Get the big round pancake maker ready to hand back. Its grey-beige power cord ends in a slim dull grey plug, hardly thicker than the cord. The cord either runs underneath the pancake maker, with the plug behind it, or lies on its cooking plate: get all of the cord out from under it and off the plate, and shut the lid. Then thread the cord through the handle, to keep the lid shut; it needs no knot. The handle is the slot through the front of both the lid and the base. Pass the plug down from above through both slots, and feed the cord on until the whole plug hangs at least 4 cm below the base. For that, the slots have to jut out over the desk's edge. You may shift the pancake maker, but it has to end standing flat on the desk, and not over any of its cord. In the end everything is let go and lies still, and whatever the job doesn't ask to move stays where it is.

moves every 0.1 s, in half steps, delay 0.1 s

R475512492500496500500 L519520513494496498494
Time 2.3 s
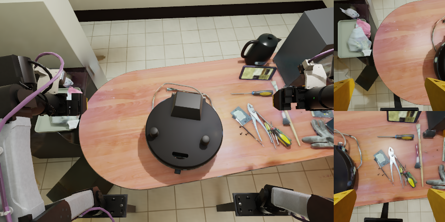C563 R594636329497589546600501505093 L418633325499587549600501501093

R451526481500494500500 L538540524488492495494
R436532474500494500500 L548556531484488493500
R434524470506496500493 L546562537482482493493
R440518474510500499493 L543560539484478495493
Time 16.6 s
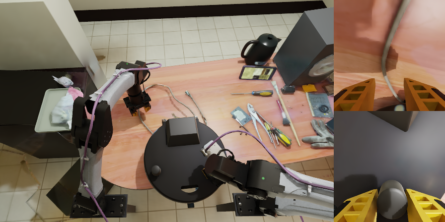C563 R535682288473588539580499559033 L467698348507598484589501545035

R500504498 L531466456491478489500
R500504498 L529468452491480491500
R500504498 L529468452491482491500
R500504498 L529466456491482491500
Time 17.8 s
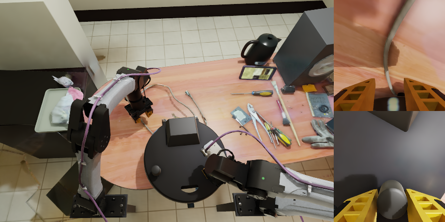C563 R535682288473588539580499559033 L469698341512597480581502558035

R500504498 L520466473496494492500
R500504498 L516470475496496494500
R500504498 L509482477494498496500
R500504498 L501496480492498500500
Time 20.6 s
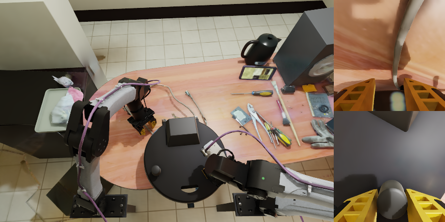C563 R535682288473588539580499560033 L475703329525592469575502566035

R500504498 L512534503
R500504498 L514534505
R500504498 L513528509
R500504498 L509524509
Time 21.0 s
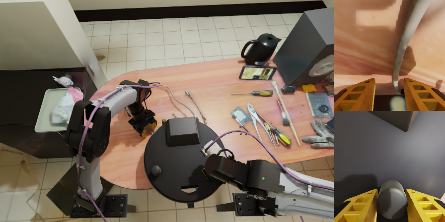C563 R535682288473588539580499560033 L476705328525592469575502566035

R500504498 L507522510
R500504498 L506520508
R500504498 L506520508
R500504498 L506520508
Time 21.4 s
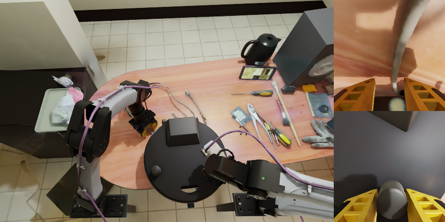C563 R535682288473588539580499560033 L476705329526592469575501566035

R500504498 L506516506
R500504498 L504510504
R500504498 L502510504
R500504498 L500508504
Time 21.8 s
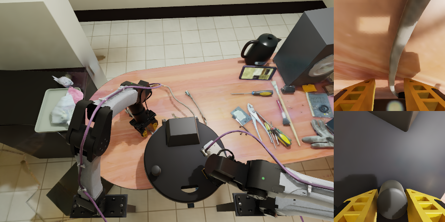C563 R535682288473588539580499560033 L477707329527591469574500567035

R500504498 L500508502
R500504498 L498508502
R500504498 L498508502
R500504498 L498508502
R500504498 L498508502
R500504498 L498508502
R500504498 L498508502
R500504498 L498508502
R500504498 L498508502500500500465
R500504498 L498508502500500500465
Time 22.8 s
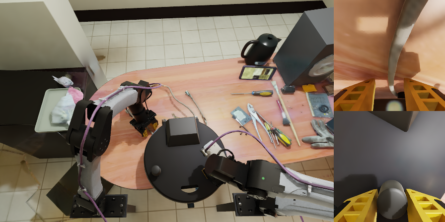C563 R535682288473588539580499560033 L477707329528591469574500567024

R500504498 L496508502500500502487
R500504498 L496502504502500502495
R500504498 L496502504502500502495
R500504498 L496502504502500502495
R500504498 L496502504
R500504498 L496502504
R500504498 L496502504
R500504498 L496502504
R500504498 L496502504
R500504498 L496502504
R500504498 L496502504
R500504498 L496502504
R500504498 L496502504
R500504498 L496502504
R500504498 L496502504
R500504498 L496502504
R500504498 L496502504
R500504498 L489482509504504504495
R500504498 L483462513506508504495
R500504498 L469448522508514505495
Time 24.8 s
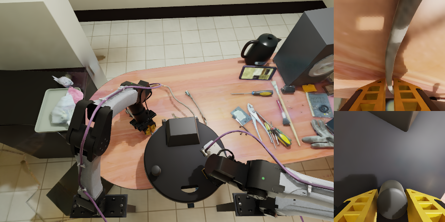C563 R535682288473588539580499560033 L477707329528591469574500568007

R500504498 L460434529510520505495
R500504498 L434442540512526507495
R500504498 L413456545513530509495
R500504498 L416462537511528509495
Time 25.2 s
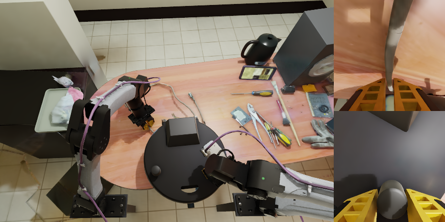C563 R534682288473588538580499560033 L474703335526593473578496563007

R500504498 L414470533511530511495
R500504498 L412472534511534511495
R500504498 L418474533511532511495
R500504498 L410474540513534511495
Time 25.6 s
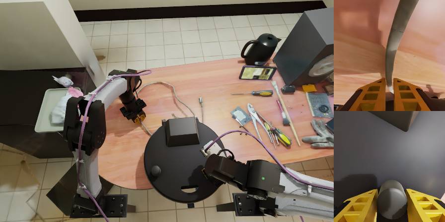C563 R534682288473588538580499560033 L464703342522595476584494554007

R500504498 L408472540513536513495
R500504498 L414472537513534511495
R500504498 L410472540513534513495
R500504498 L406472540513536513495
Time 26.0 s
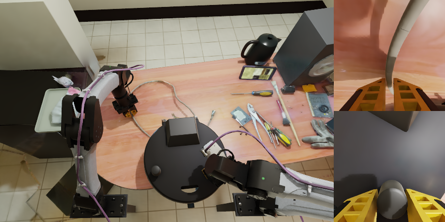C563 R534682288473588538580499560033 L454703350517597481590493544007

R500504498 L414472537511532513495
R500504498 L410472540511534513495
R500504498 L408472540511536513495
R500504498 L414472535511534513495
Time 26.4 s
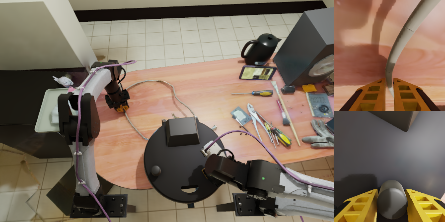C563 R534682288473588538580499560033 L444704358513598486594492532006

R500504498 L408472536511534513495
R500504498 L404474540513534515495
R500504498 L410476538511532513495
R500504498 L404480540513532515495
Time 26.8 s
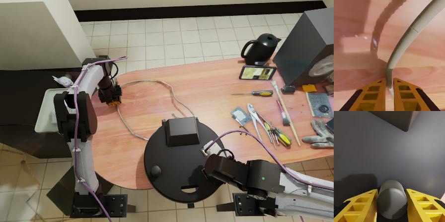C563 R534682288473588538580499560033 L434704365510599491598492519006

R500504498 L401484544513534517495
R500504498 L416486533511528517495
R500504498 L418490533511526517495
R500504498 L418496531509526517495
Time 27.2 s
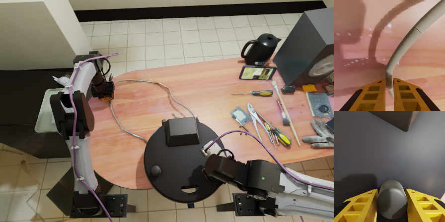C563 R534682288473588538580499560033 L426703371509600496599492508006

R500504498 L428496529507520518530
R500504498 L435496518505514518530
R500504498 L450492507505510516520
R500504498 L466474506507508512500
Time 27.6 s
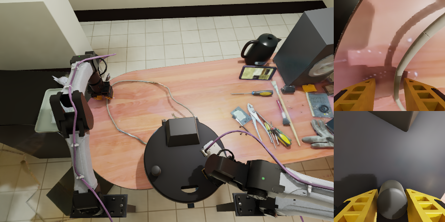C563 R534682288473588538580499560033 L420707374505600497600495501035

R500504498 L472470506507506510500
R500504498 L474470504504506508500
R500504498 L492440493502490506500
R500504498 L509408483498474502500
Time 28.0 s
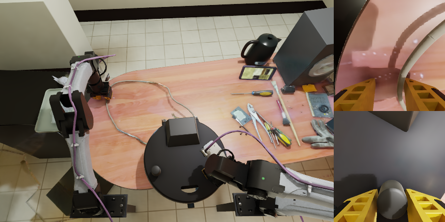C563 R534682288473588538580499560033 L418707374503600497600497499035

R500504498 L530396468494460498500
R500504498 L547390453492450497500
R500504498 L562416428488446493500
R500504498 L575432415488444493500
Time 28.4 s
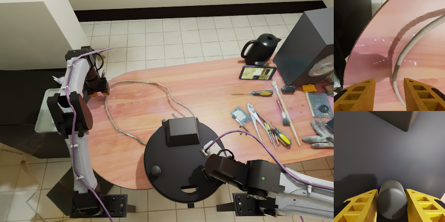C563 R534682288473588538580499560033 L419697372502600497599498515035

R500504498 L582454407487444491500
R500504498 L583468417491444489500
R500504498 L563476452499456490500
R500504498 L564480462501456490500
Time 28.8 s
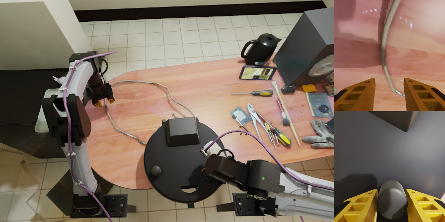C563 R534682288473588538580499560033 L427693357504599487593501537035

R500504498 L568480458503452490500
R500504498 L562480460503460490500
R500504498 L567474456503458490500
R500504498 L569476456503454490500
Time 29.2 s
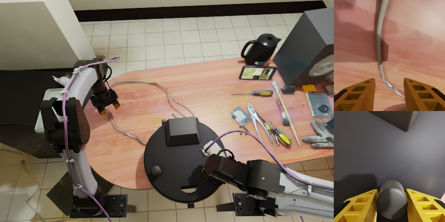C563 R534682288473588538580499560033 L434694349507599485585502552035

R500504498 L560480460501462490500
R500504498 L565480456501458488500
R500504498 L569482452501454488500
R500504498 L561482454499462488500
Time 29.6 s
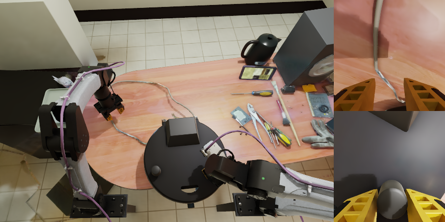C563 R534682288473588538580499560033 L440694342511598485575502566035

R500504498 L564480458499462488500
R500504498 L560482462501460488500
R500504498 L559486452499460488500
R500504498 L550482467499470490500
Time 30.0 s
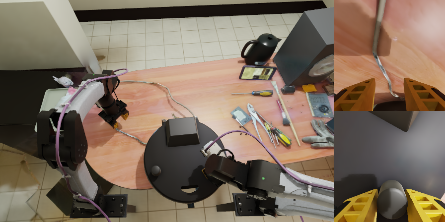C563 R534682288473588538580499560033 L446695335515598485564502577035

R500504498 L545480477501474490500
R500504498 L541484479501476490500
R500504498 L540486471499476490500
R500504498 L538482472499480490500
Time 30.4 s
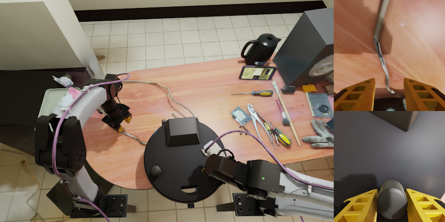C563 R534682288473588538580499560033 L450695331517598487555502583035

R500504498 L537482478499482490500
R500504498 L535482478499482490500
R500504498 L535484478499484490500
R500504498 L535484476499484490500
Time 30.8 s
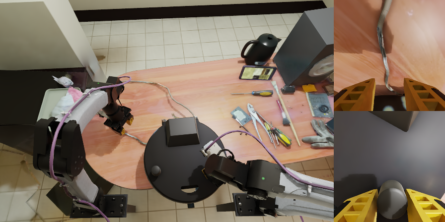C563 R534682288473588538580499560033 L452695328519597487550502587035

R500504498 L531484480500486492500
R500504498 L527484484500490492500
R500504498 L523484489500492492500
R500504498 L521484489500494492500
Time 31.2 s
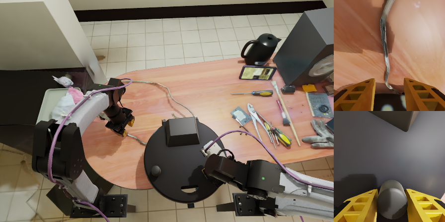C563 R534682288473588538580499560033 L454695327519597488546502589035

R500504498 L521484487500494492500
R500504498 L521484487500494492500
R500504498 L517486489500496492500
R500504498 L512490493500498494500
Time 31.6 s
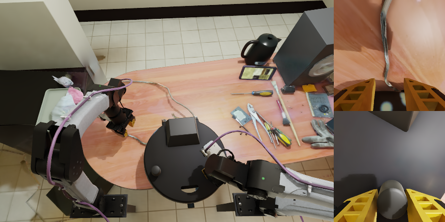C563 R534682288473588538580499560033 L456693326521597488545501590035

R500504498 L506496496
R500504498 L502500494
R500504498 L500500496
R500504498
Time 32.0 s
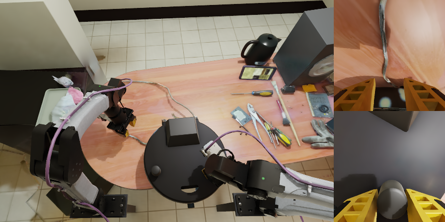C563 R534682288473588538580499560033 L457693326524596489544500590035

R500504498
R500504498
R500504498 L496524494500510502500
R500504498 L494542492500518502500
R500504498 L492554493500524502500
R500504498 L494554504504524502500
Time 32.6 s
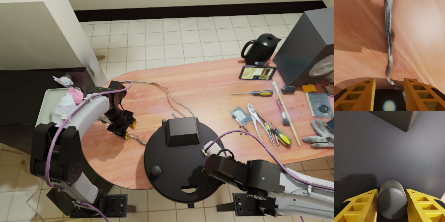C563 R534682288473588538580499560033 L456695323523596486546502589035

R500504498 L497554508504520502500
R500504498 L497554508502516502500
R500504498 L497548508502514504500
R500504498 L499542510502512504500
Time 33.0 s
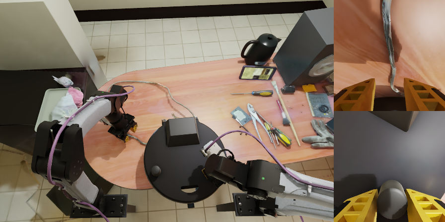C563 R534682288473588538580499560033 L456700323523596485551501586035

R500504498 L498540508502510504500
R500504498 L498540506500508504500
R500504498 L496542504500508504500
R500504498 L496538504500506504500
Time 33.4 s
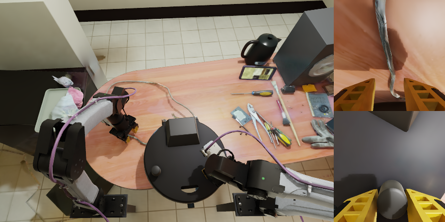C563 R534682288473588538580499560033 L457703323523596486553500585035

R500504498 L496532506500506504500
R500504498 L496526506500506504500
R500504498 L494524506500506504500
R500504498 L494524504498506504500
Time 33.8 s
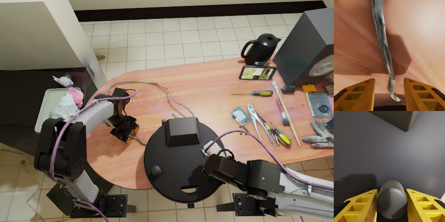C563 R534682288473588538580499560033 L457704323523596486553499585035

R500504498 L494524504498506504500
R500504498 L494520502498504504500
R500504498 L494510504
R500504498 L496504504
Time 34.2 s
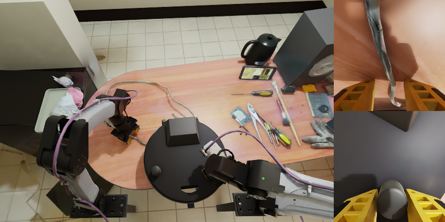C563 R534682288473588538580499560033 L457707323523596484555501584035

R500504498 L496504504
R500504498 L496504504
R500504498 L496504504
R500504498 L496504504
R500504498 L496504504
R500504498 L496504504
R500504498 L496504504
R500504498 L496504504
R500504498 L496504504
R500504498 L496504504502500502465
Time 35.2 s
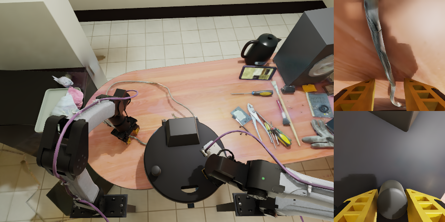C563 R534682288473588538580499560033 L457707323523596484555501583035

R500504498 L496504504502500502465
R500504498 L496504502500500504487
R500504498 L496504500500500502495
R500504498 L496504500500500502495
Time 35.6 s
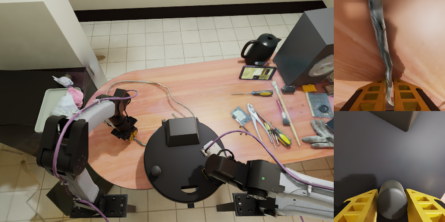C563 R534682288473588538580499560033 L457707323523596485555500583006

R500504498 L496504500500500502495
R500504498 L496504500
R500504498 L496504500
R500504498 L496504500
R500504498 L496504500
R500504498 L496504500
R500504498 L496504500
R500504498 L496504500
R500504498 L496504500
R500504498 L496504500
R500504498 L496504500
R500504498 L496504500
R500504498 L496504500
R500504498 L496504500
R500504498 L484486499500508502495
R500504498 L472470498500514502495
R500504498 L454458495500520502495
R500504498 L435448492498522504495
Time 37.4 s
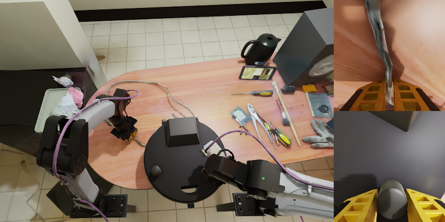C563 R534682288473588538580499560033 L456707323522596485559500581006

R500504498 L423446487498524500495
R500504498 L419448481498528498495
R500504498 L435452478500524496495
R500504498 L435452478502526496495
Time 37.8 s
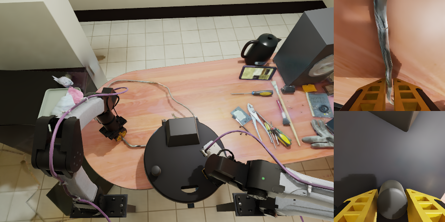C563 R534682288473588538580499560033 L444706322517597481567503575006

R500504498 L431452478502528494495
R500504498 L439456478502524494495
R500504498 L432458476500524494495
R500504498 L430456474500528494495
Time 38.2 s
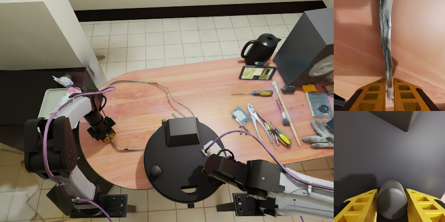C563 R534682288473588538580499560033 L432705321515597480574502567006

R500504498 L441456478500524494495
R500504498 L437450478502526496495
R500504498 L437446480502530496495
R500504498 L449430479510532495495
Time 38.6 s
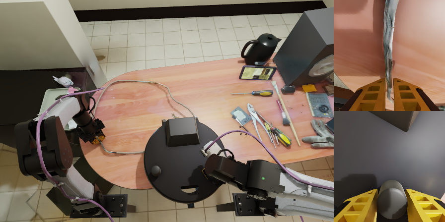C563 R534682288473588538580499560033 L421704318513597478581502558006

R500504498 L463416480518536495495
R500502500498502500528 L493394482530538496495
R500500500498502500528 L513380483536538496495
R502500506498510500519 L531378478536538494495
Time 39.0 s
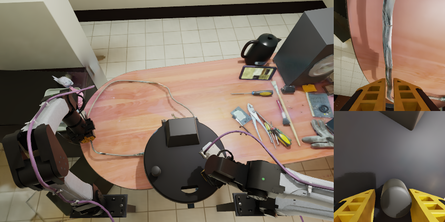C563 R533682285471589535576499565050 L415695317509599486590498544006

R511496523504522500500 L542386473532536492495
R512496525504524502500 L538418474519528491495
R519472515504526502506 L547416477523528489495
R526448506504526502506 L551406481529532488495
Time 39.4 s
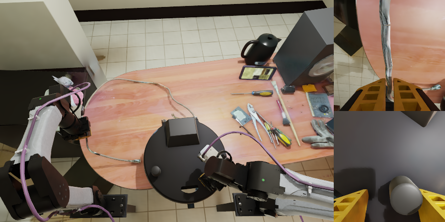C563 R533682284470590532572500569061 L416682316505600501596495528006

R530430500506522506508 L559386484537536488495
R535418508513522511506 L561374486543538485495
R539430516519512517508 L562372490543538485495
R543442517523504519505 L563378486541540485495
